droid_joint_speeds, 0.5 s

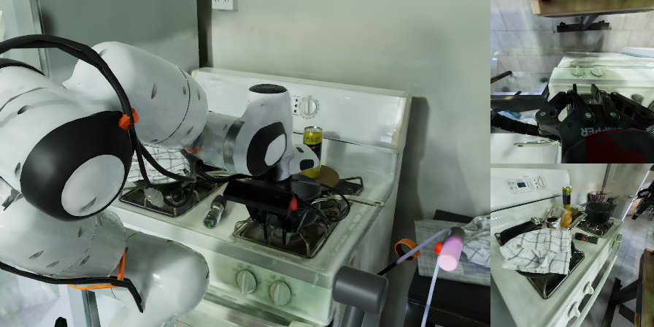R joints 2 -44 -23 -164 -19 130 -3, 332 -110 103, 16 -1 -99, 5 100 0, 40. Camera -484 -442 656, 82 41 -40, 44 -90 -1

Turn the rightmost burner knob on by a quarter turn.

[-0.02, 0.15, -0.05, -0.10, -0.03, 0.24, -0.01, 0.55]
